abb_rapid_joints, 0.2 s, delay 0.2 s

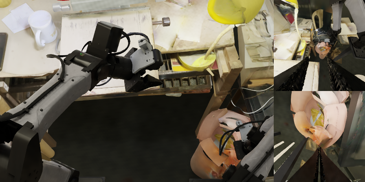R joints -39 144 33 29 -2 -46, 183 -372 -222, 11 -5 -99, 13 -99 7, 4. L joints -24 82 59 -26 44 40, 281 -24 191, 14 -83 -54, -99 -15 -3, 49. Camera -114 7 854, 46 3 -89, 2 -100 -2
T_ROB_R: MoveAbsJ [-38.6,144.4,33.2,28.5,-2.4,-46.2], vmax, fine, tool0;
T_ROB_R: g_MoveTo 3.9;
T_ROB_L: MoveAbsJ [-24.1,82.0,59.0,-25.6,44.2,40.2], vmax, fine, tool0;
T_ROB_L: g_MoveTo 48.9;

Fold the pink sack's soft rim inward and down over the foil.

T_ROB_R: MoveAbsJ [-37.2,162.7,43.6,40.3,7.3,-47.6], vmax, fine, tool0;
T_ROB_R: g_MoveTo 4.6;
T_ROB_L: g_MoveTo 50.0;
